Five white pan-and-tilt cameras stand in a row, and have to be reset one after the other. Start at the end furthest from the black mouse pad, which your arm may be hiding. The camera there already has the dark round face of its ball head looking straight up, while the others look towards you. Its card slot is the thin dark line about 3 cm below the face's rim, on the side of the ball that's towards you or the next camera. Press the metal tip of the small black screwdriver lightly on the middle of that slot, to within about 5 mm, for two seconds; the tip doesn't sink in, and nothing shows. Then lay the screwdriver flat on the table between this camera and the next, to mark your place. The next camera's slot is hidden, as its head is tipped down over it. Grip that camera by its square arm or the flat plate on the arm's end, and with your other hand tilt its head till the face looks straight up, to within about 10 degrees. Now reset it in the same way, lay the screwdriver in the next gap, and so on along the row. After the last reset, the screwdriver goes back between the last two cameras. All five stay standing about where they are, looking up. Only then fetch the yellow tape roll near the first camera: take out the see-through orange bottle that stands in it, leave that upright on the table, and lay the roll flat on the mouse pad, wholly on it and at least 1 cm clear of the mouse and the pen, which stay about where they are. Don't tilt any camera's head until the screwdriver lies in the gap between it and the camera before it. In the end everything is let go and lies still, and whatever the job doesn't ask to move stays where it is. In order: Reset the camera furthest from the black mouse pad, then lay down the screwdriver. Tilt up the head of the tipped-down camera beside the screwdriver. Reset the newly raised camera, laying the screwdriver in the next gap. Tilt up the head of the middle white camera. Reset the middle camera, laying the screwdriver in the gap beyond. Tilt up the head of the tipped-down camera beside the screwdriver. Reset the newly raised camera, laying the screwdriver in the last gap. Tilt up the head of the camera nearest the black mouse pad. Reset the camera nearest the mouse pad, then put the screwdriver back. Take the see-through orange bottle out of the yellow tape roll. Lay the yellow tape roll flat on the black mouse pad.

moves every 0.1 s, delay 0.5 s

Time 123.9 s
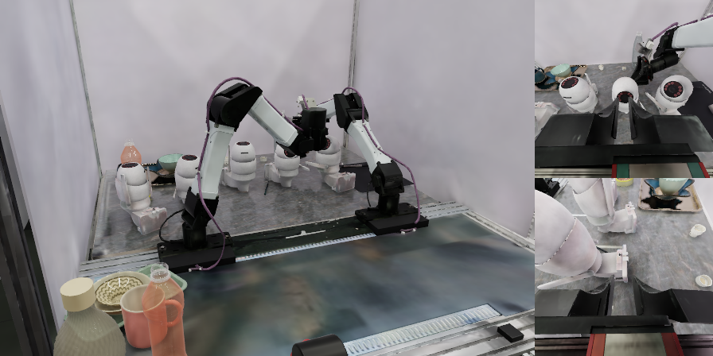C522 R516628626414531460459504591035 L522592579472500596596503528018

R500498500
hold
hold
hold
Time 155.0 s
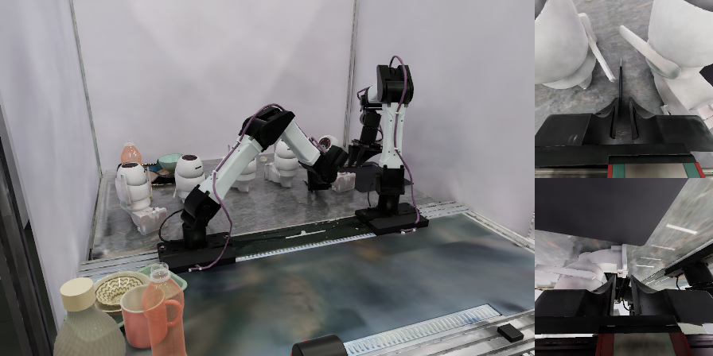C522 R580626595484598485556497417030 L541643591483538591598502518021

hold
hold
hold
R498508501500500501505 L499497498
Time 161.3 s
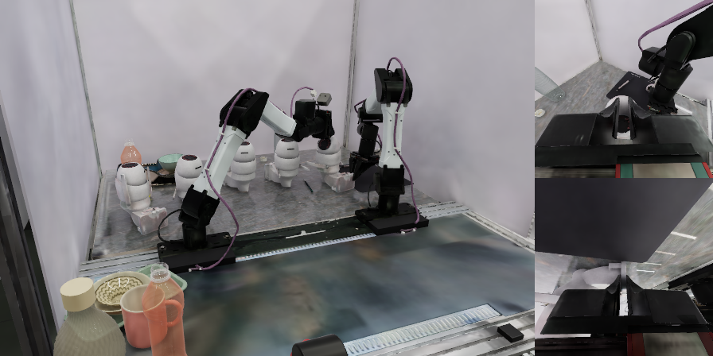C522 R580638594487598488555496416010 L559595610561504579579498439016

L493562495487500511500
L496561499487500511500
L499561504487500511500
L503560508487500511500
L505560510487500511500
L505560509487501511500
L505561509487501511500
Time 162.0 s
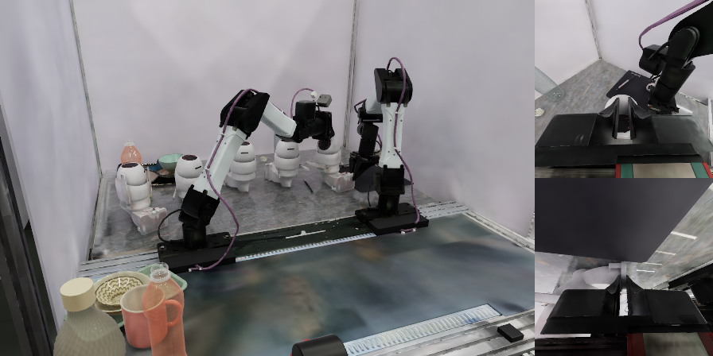C522 R580638594487598487555496416010 L559596611561504579579498439016

L505562509487501511500
L505562510486501512500
L505562509486501512500
L505561509486501512500
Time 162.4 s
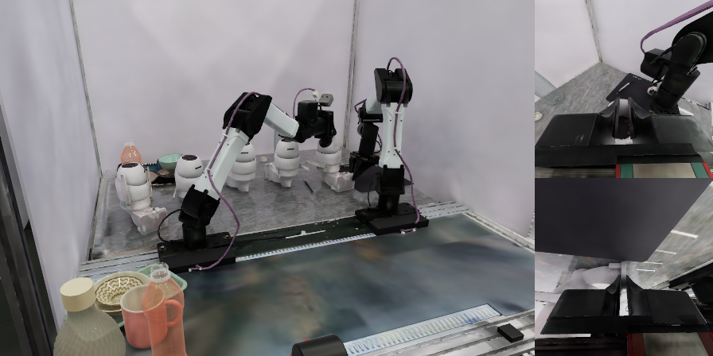C522 R580638594487598487554496416010 L562595615561502579579498439016

L502560505486501511500
L498559501487501511500
L496557497487501511500
L495556497487501511500
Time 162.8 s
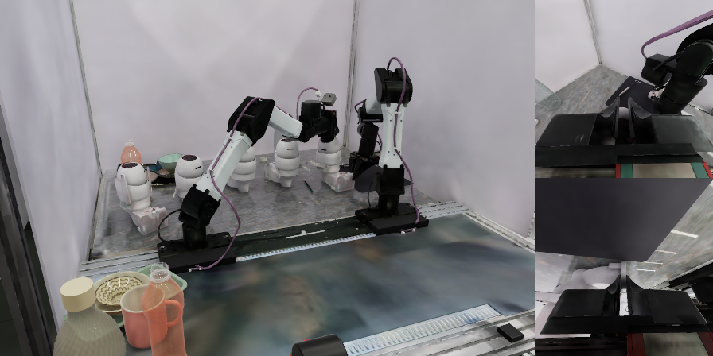C522 R580638594487598487554496416010 L565595619561501580580498439016

L495556497487501511500
L495556497487501511500
L495555497487501511500
L495553496487501511500
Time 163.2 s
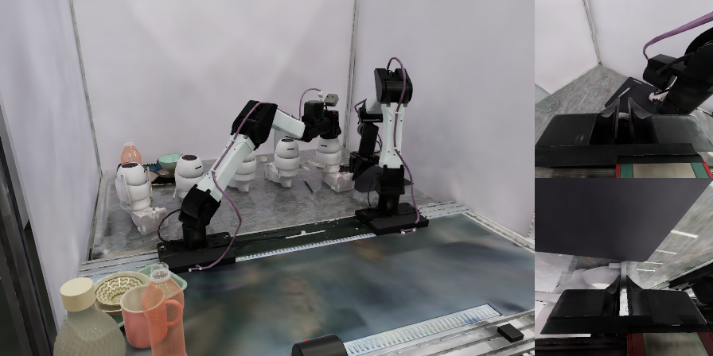C522 R580638594487598487554496416010 L567596621560502580580498440016

L495551496488501510500
L495551496488501510500
L496536497491501508500
L497521498494501505500
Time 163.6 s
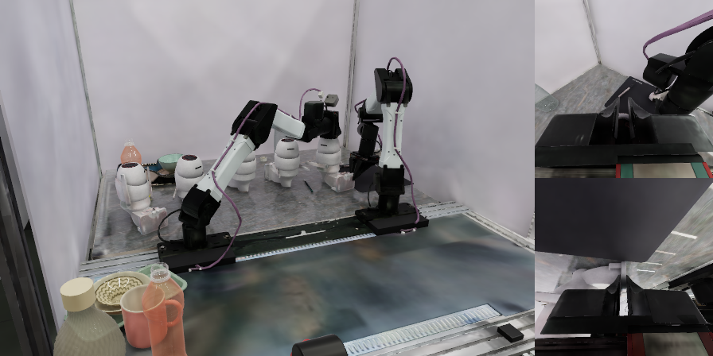C522 R580638594487598488555497417010 L567597621561502580580498439016

L497508499496501503500
L498496500498501502500
L497486500499501501500
L498476500
L486476486497495503500
L475476473494489506500
L471479455491483510500
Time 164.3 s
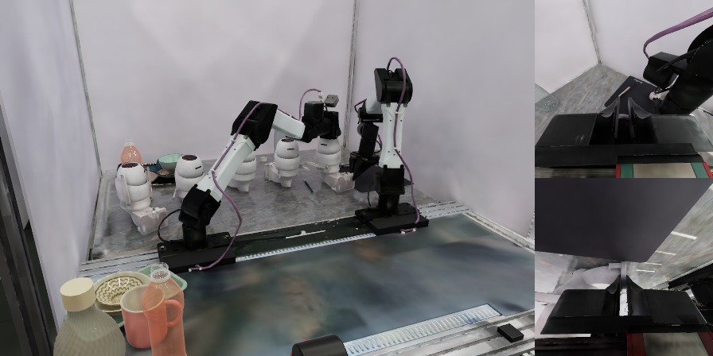C522 R580638594487598488555497417010 L567597621561503580580498439016

L470481445488479513500
L479488440488479513504
L483497439487480512500
L482509447486480509507
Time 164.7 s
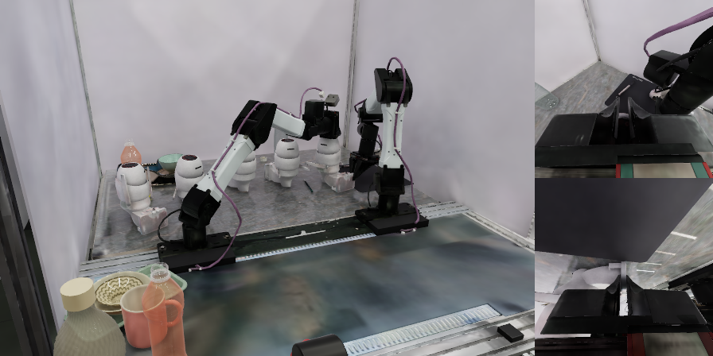C522 R580638594487598488555497417010 L563597619557510582582499443016

L482519454485481507505
L481532461484480504507
L482536468485479501500
L480537477489476497505
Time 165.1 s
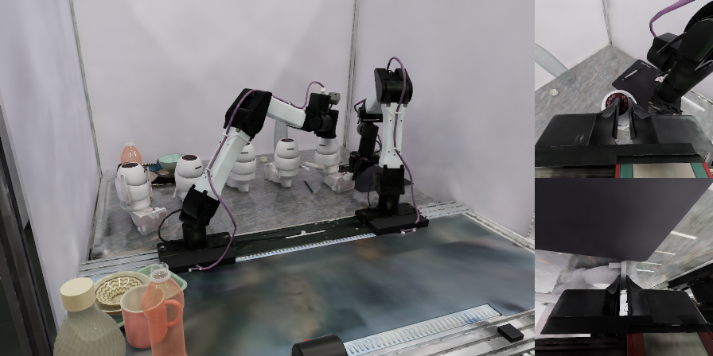C522 R580638594487598487555497417010 L559598603539527588591506458020

L478544483491473495500
L475543486497470495500
L472538486502469495500
L473526489509470494500
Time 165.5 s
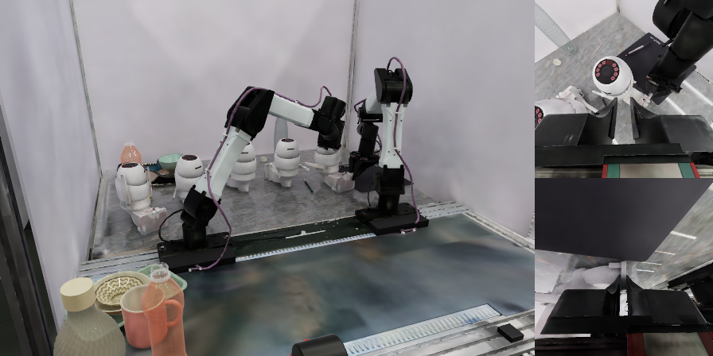C522 R580638594487598487555497417010 L556609591523545587596507472027

L474515493514472493500
L479514499514479495500
L483518505512485496500
L491513511510491496500
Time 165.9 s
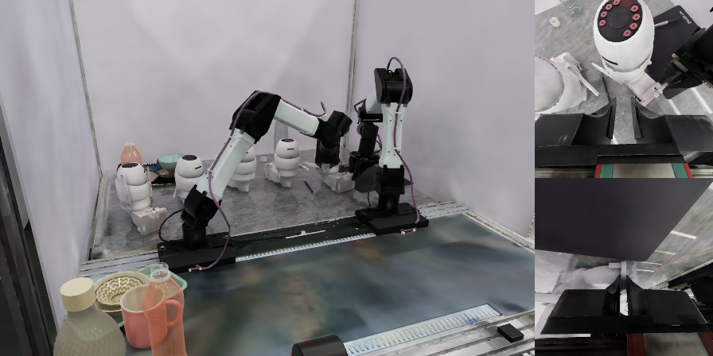C522 R580638594487598487555497417010 L550625587504552585600505493029

L495507514509494496500
L500498516509496495500
L499493519509496495500
L496493519507496496500
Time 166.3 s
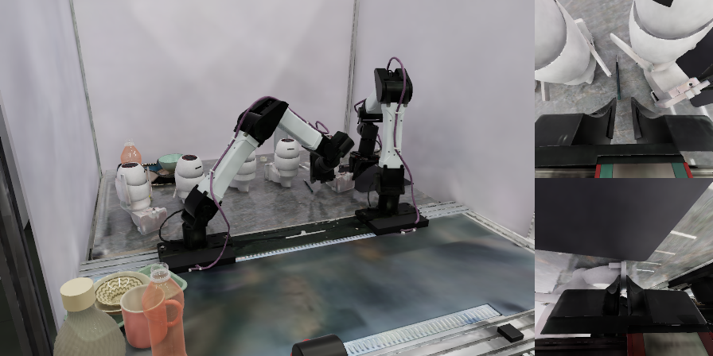C522 R580638594487598487555497417010 L542636584486547587599506512029

L494496517506496498500
L494499514505497499500
L494501513503497500500
L494501510502498501500
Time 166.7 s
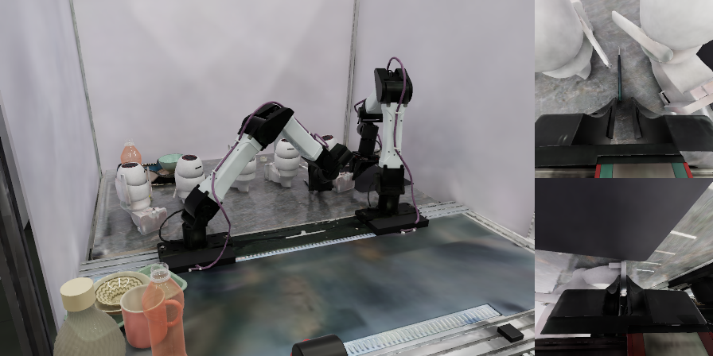C522 R580638594487598487555497417010 L542643586485545588599504515029

L494501508
L494501506
L494501505
L494501505
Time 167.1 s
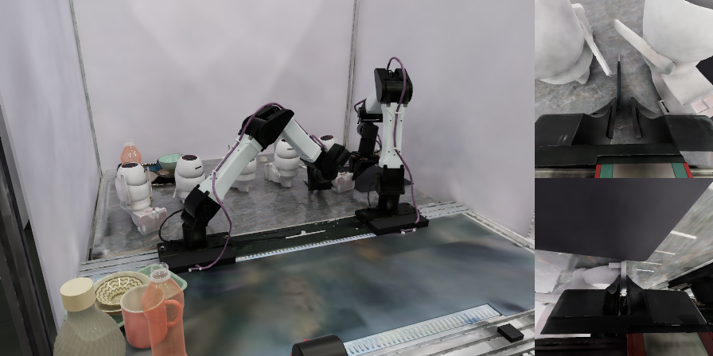C522 R580638594487598487555497417010 L542643589485542589599501517029

L494501505
L495501504
L496501503
L497501501
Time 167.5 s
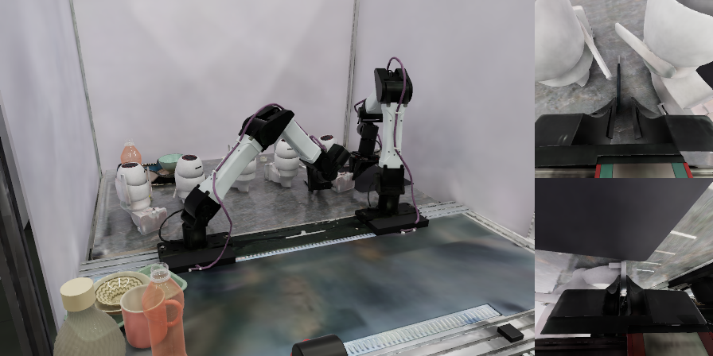C522 R580638594487598487555497417010 L542643590484542590598500517029

hold
hold
hold
L499496497
L500492495
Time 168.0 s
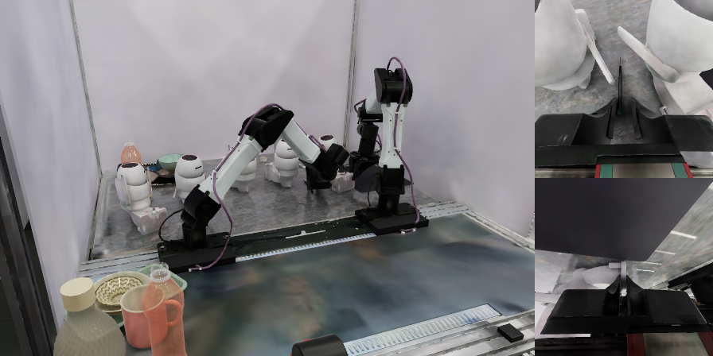C522 R580638594487598487555497417010 L541643591483541590598501518029

L501486489
L502480482
L503473474
L505467467
L521450472498510496500
L538434479496521491500
L544421497498529486500
L545412511501534482500
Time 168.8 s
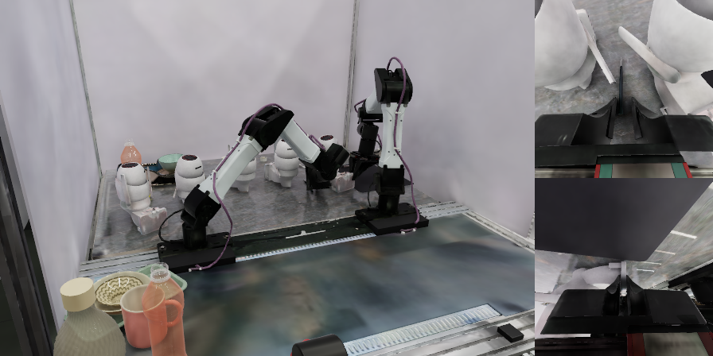C522 R580638594487598487555497417010 L540643590482542589598503519029

L534408520507535480492
L522407526512534479492
L514408523518533480490
L514404519523532479495
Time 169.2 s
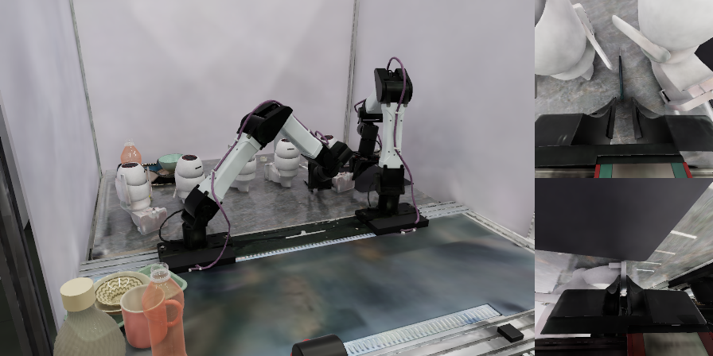C522 R580638594486598487555497417010 L545635584496551586600507501029

L519403514529531479495
L521401511533530480500
L523401511536528481500
L522401510538526482500
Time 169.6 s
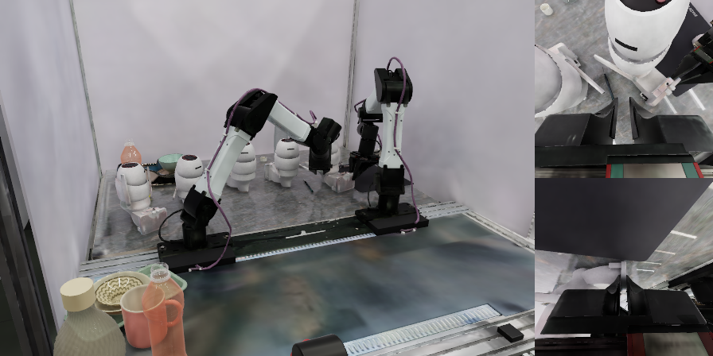C522 R580638594486598487555497417010 L546623591520551584597498478021

L525413518532519484500
L528426524526514486500
L534440528519509488500
L538453529515507489500
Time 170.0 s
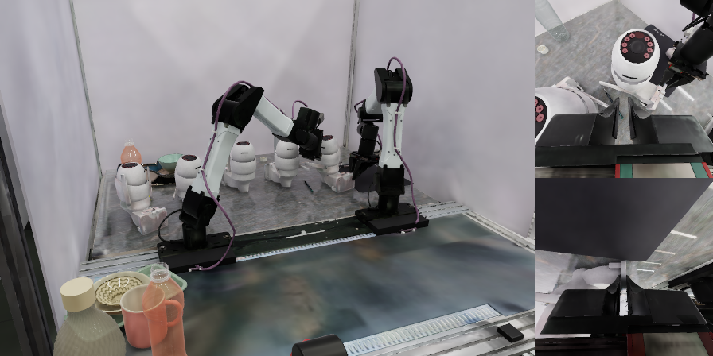C522 R580638594486598487555497417010 L545613597544536582589495454016

L536461527512505490500
R498498500501497501490 L532466525510504491500
R497498499501496501490 L527469521508503492500
R496498498501495502490 L522471518507502493500
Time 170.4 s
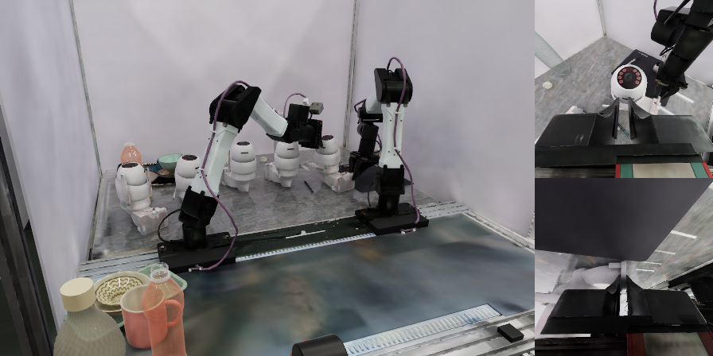C522 R580638594487598487554496416010 L550603605557518580582499442016

R495497498501495502490 L514486509504502495500
R495497498501495502490 L508498502502502497500
R495497498501495502490 L504508497499502499500
R496497498501495502490 L504516496498502500500
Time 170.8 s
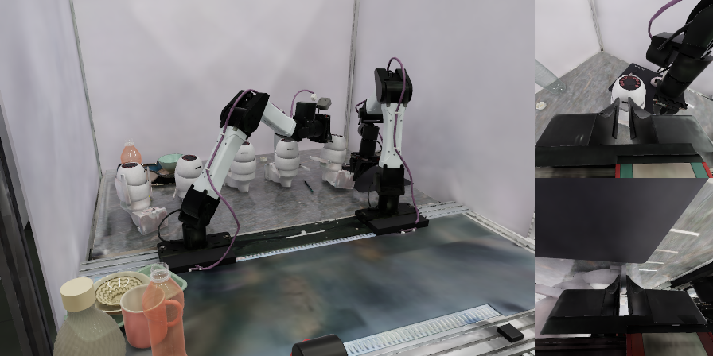C522 R581639594488598487550495414011 L559598614560509580580499440016

R496498498501495502490 L503532495494501503500
R496498498501495502490 L501547493491501507500
R496498498501495502490 L501547493491501507500
R496498498501495502490 L501546493491501507500
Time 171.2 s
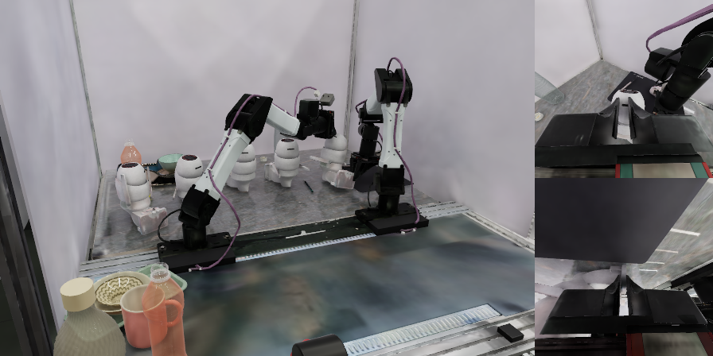C522 R581639594488598487551495414011 L562596617560506580580499440016

R496498498501495501490 L503545495491501506500
R497498498501495501490 L504545497491501506500
R497498498501495502490 L506545500491501506500
R496498498501495502490 L507544501491501506500
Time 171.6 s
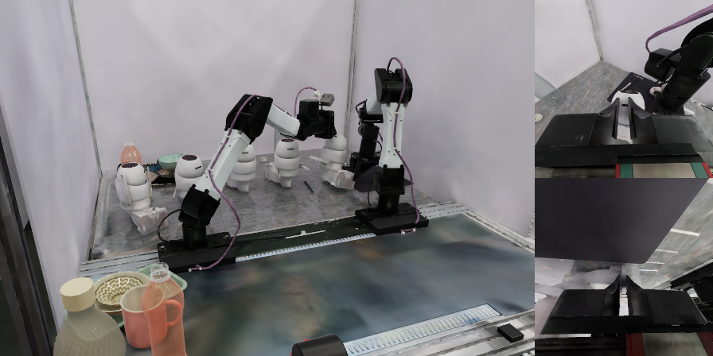C522 R581639594488598487551495414011 L562596617560505580580499440016

R496498498501495502490 L505544500491501507500
R495497497500495502490 L503544497490501507500
R495497497500496502490 L501544495490501507500
R495497497500496502490 L500543495490501507500
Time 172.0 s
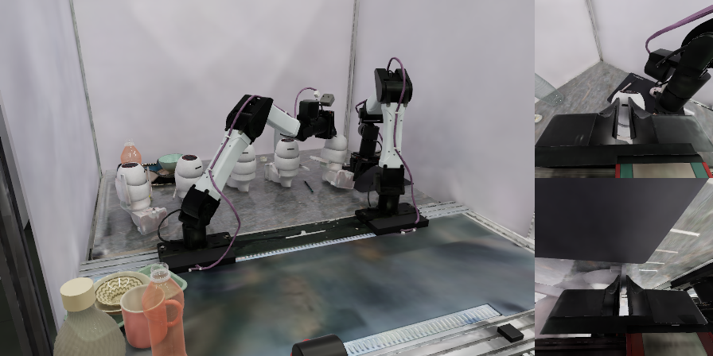C522 R581639594488598487551495414011 L562596618560504580580499439016

R495497497500496502490 L500543495490501507500
R495497497500496502490 L500543495490501507500
R495497497500496502490 L500544495490501508500
R495497497500496502490 L500544495490501508500
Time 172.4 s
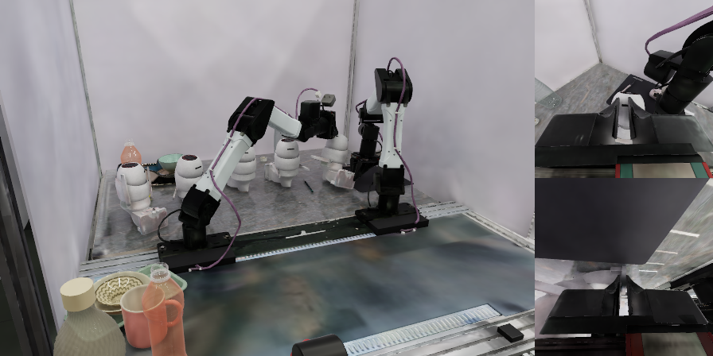C522 R581639595489599487551495414011 L564597619561503579579499439016

R495497497500496502490 L500537496491500506500
R495497497500496502490 L500530496493500505500
R495497497500496502490 L499524497494500504500
R495497497500496502490 L499517497496500503500
R495497497500496502490 L499511497497500502500
R495497497500496502490 L499505498499500500500
R495497497500496502490 L499499498
R495497497500496502490 L498494497
R495497497500496502490 L498489497
R495497497500496502490 L498483496
R495497497500496502490 L497478496
R495497497500496502490 L497473495
R495497497500496502490 L496468495500501499500
R495497497500496502490 L496462494
R495497497500496502490 L496463494
R495497497500496502490 L496463495502500497500
R495497497500497502490 L497463495503500496500
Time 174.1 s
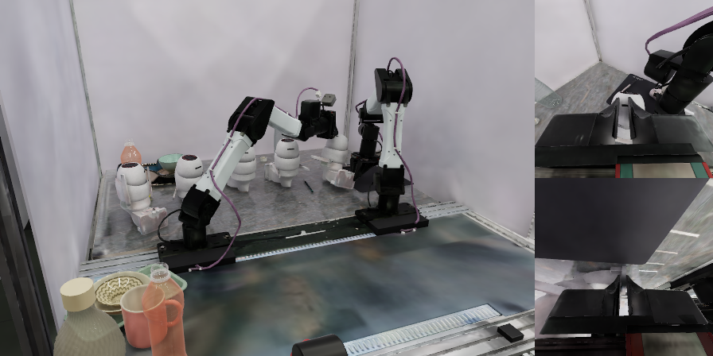C522 R581639595489599487551495414011 L564597619561505579579499439016

R495497497500498503490 L497463496504500495500
R495497497500498503490 L497463496504500495500
R495497497500498503490 L498463495504500495500
R495497497500498502490 L498464496504500495500
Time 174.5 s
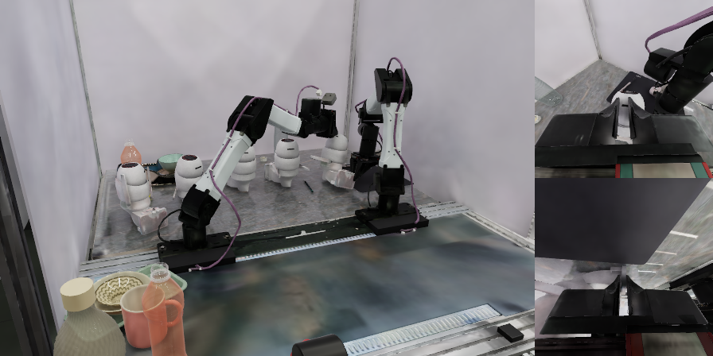C522 R581639595489599487553495415011 L563596619561509579579499439016

R496497498 L500465497505500495500
R498497500500504502490 L502467496505501494500
R500497502500505502490 L503472497505501495500
R499498503501505502490 L504480497504501496500
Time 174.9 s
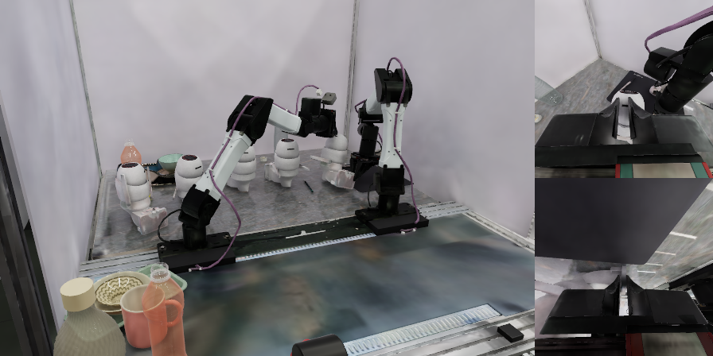C522 R581639594490599487556495418011 L562596618561511579579499439016

R498498503501504502490 L505489499503501497500
R499498503501504502490 L505495499502501497500
R500498503501503501490 L504497499
R500498503 L504499500
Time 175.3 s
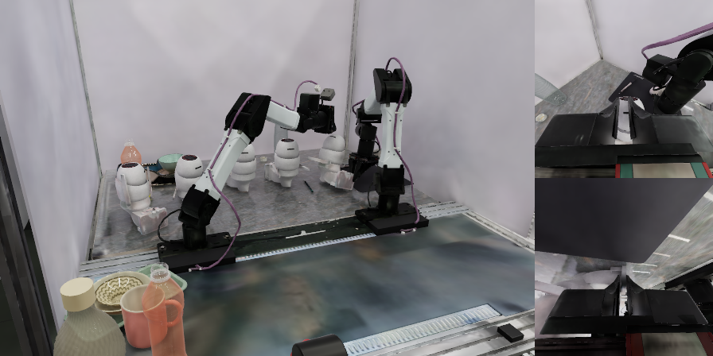C522 R580639593490598486559495419011 L561591618561508579580499439016

R500498502 L503502500
R500498502 L502504500
R500499502 L502506500
R500498502 L501507500
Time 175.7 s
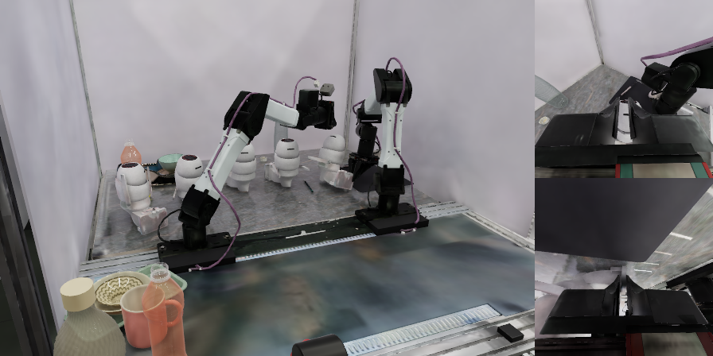C522 R580639593488598486556495417011 L561587618561504579579499439016

R500499502 L501507500
R500499502 L501507500
R500499502 L501507500
R500499502 L501507500
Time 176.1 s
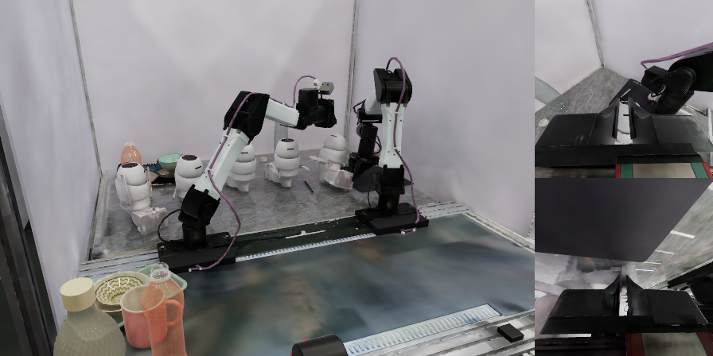C522 R579639593487598486555495417011 L562586618561503579579498439016

L501506500
L501506500
L501506500
L500506500
R501499502502500498490 L500506500
R501499502504500495490 L500506500
R502499502505500493490 L500506500
R503500501505500491490 L500506500
R503503498504500490490 L500506501
R505505497504500489490 L500506500
R506505498504501489490 L500505500
R507504500505501488490 L500504500
R507504502505501488490 L500503500
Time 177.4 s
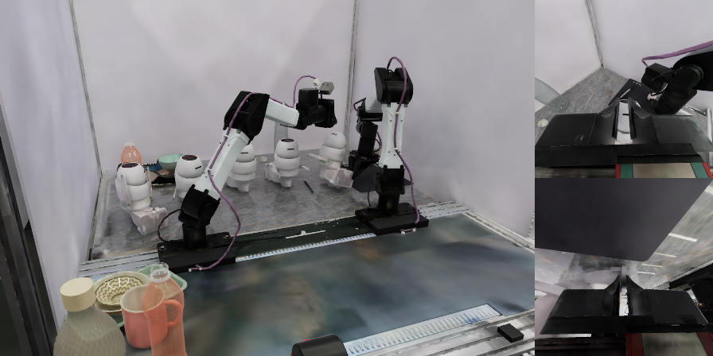C522 R579637595490599492555499417011 L562586618561503579579498439016

R506505502505501488490 L500503500
R507505502505502488490 L500502500
R507505502506502488490
R508505503506502488490
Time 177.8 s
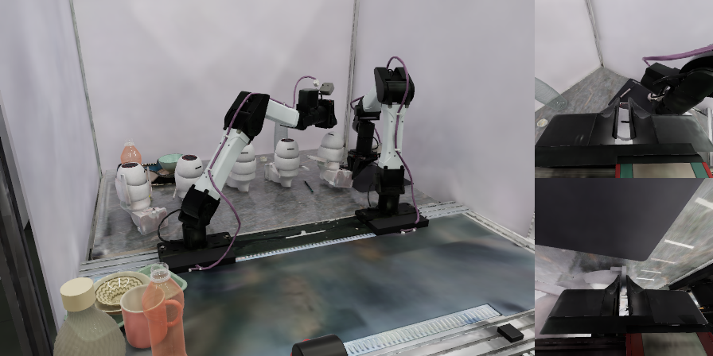C522 R579637594497600496556498417011 L562586618561503579579498439016

R508505503507502488490
R508505504505502490490
R508505504504502492490
R507504505503502493490
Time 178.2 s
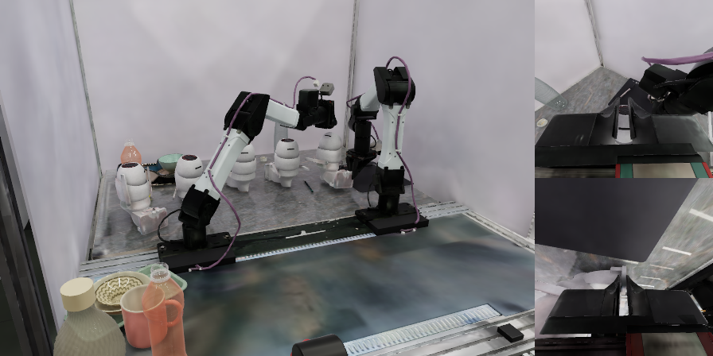C522 R579637594506600500557497418011 L562587618561503579579498439016

R507504505503502494490
R506504504502502495490
R505504504502502495490
R505504503502502496490
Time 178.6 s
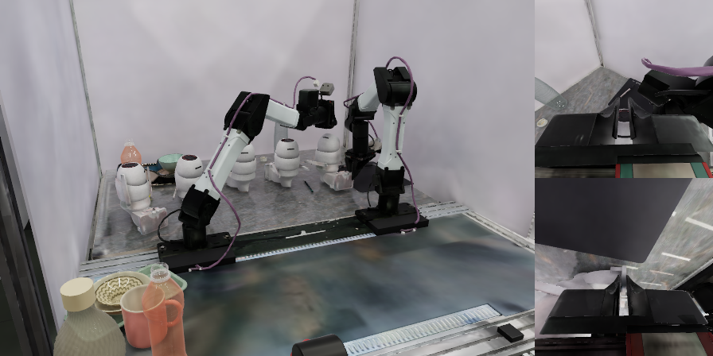C522 R580637593510599504557497418011 L562587618561503579579498439016

R503504502501501497490
R502503500
R502503500
R502503500
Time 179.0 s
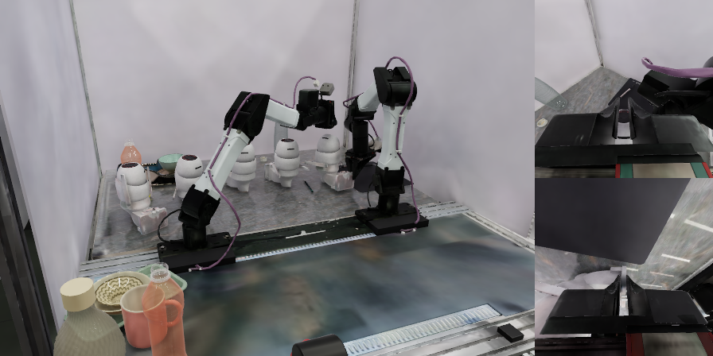C522 R581637594513599505556497417011 L562587618561503579579498439016

R502502500
R502502500
R502501501
R502501500
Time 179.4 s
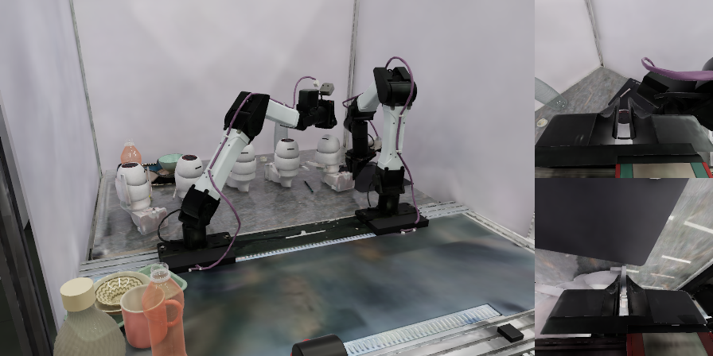C522 R581637594514599505555496417010 L562587618561503579579498439016

R502501500
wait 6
L503504502
L505508504
L507512506
L509511508
L508505507
L507498506503500498500
L505498503503500498500
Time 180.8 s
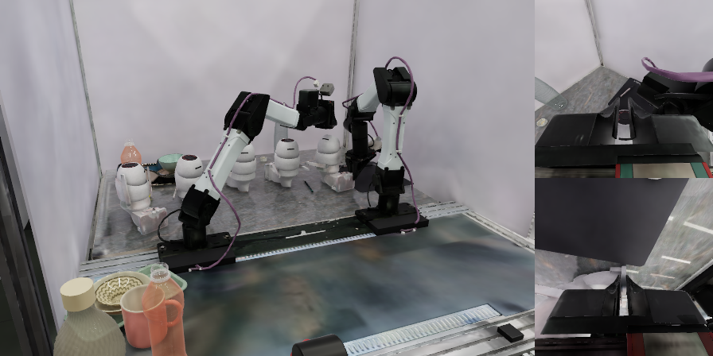C522 R581637594515599505555496417010 L562590619561505579579498439016

L505503503
L504508502502499499500
L503513501501499500500
L502525500498500503500
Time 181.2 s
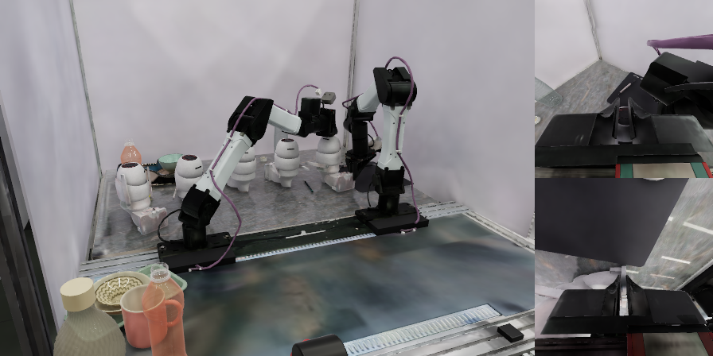C522 R581638594515599505555496417010 L563596620561508579579498439016

L501536498495500505500
L500547497492500507500
L500557496490500509500
L499557496490500509500
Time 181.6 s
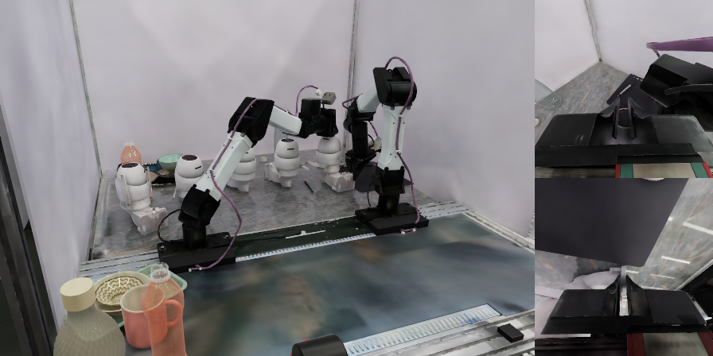C522 R581638594515599505555496417010 L564596621561505579579498439016

L499556496490500509500
L497556493490500510500
L495557491489500510500
L493557488489500510500
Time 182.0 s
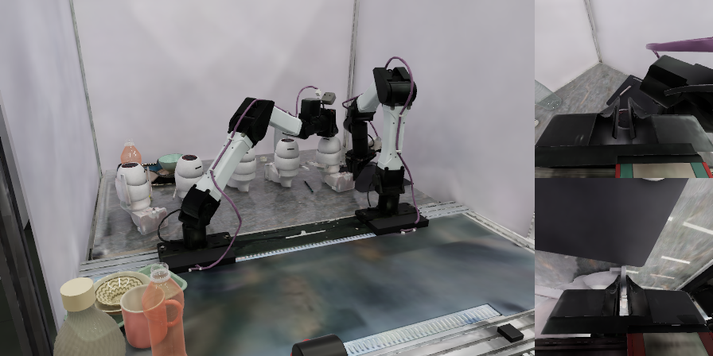C522 R581638594515599505555496417010 L564596621561504579579498439016

L491558486488500511500
L490559484486500512500
L489559483485500513500
L489560483485500513500
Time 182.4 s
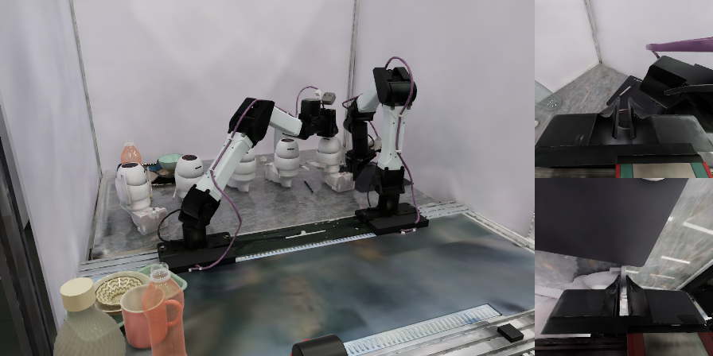C522 R581638594515599505555496417010 L564595621561501579579498439016

L489560482485500513500
L491558485486500513500
L493557488486500513500
L495555490487500512500
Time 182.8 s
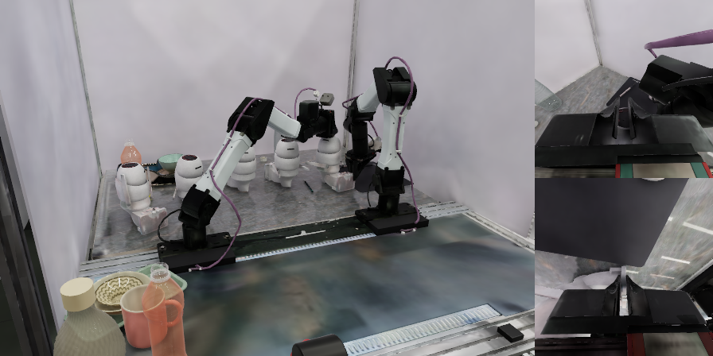C522 R581638594515599505555496417010 L563595619561500579579498439016

L495555490487500512500
L495555490487500512500
L495555490487500512500
L495555490487500512500
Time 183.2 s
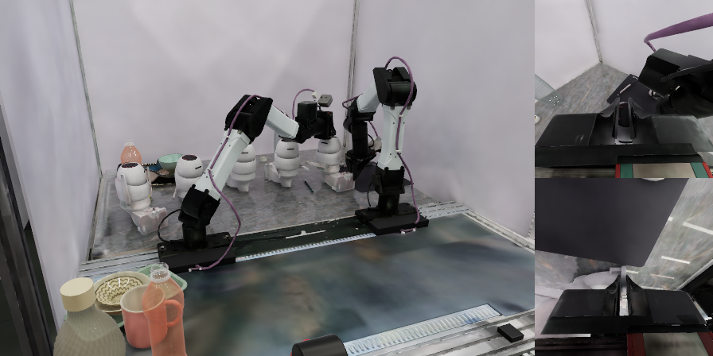C522 R581638594515599505555496417010 L561596617561502579579498439016

L495555490487500512500
L495555490486500512500
L494555489486500512500
L493555488486500513500
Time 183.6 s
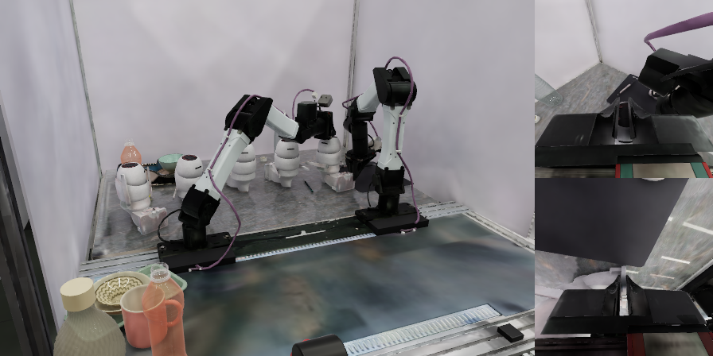C522 R581638594515599505555496417010 L561596617561501579579498439016

L492555487486500513500
L493554488487500512500
L494554489487500512500
L495552490487500512500
L495552490487500512500
L496543491489499510500
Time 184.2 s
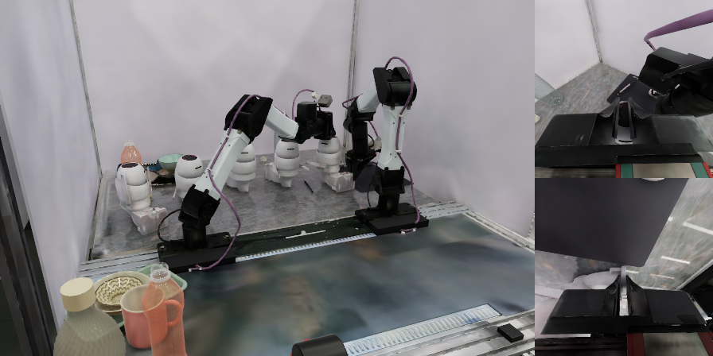C522 R581638594515599505555496417010 L561597616561502579579498439016

L497534493491499508500
L498525494493499507500
L499516496495499505500
L499507497497499503500
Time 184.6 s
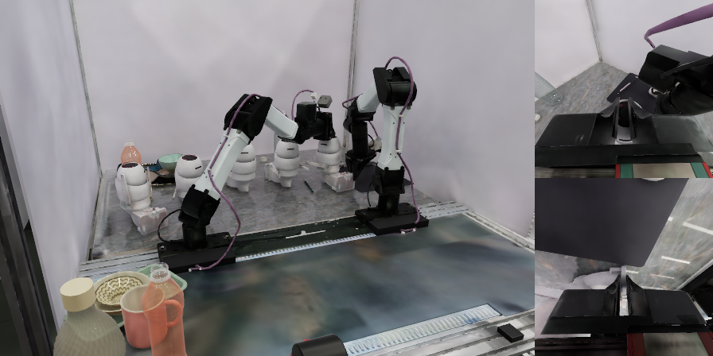C522 R581638594515599505555496417010 L561597616561502579579498439016

L500498498499499502500
L500489498
L500480498
L500472498
L500463498
L500463498
L499463497503499498500
L499465497504499497500
L499465497505499496500
L499463497505499496500
L499463497505499496500
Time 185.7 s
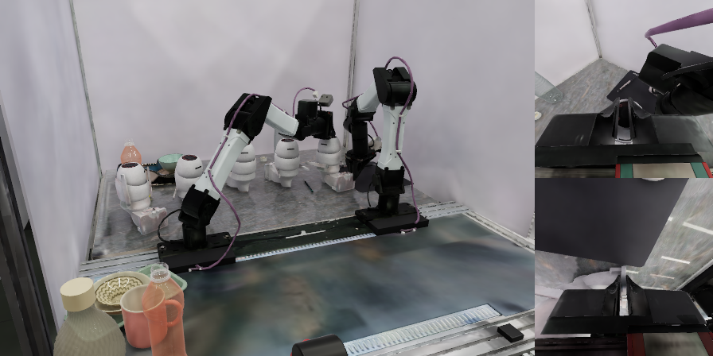C522 R581638594515599505555496417010 L561597616561508579579498439016

L499464497505499496500
L500467498505499496500
L500476499504499497500
L499491501
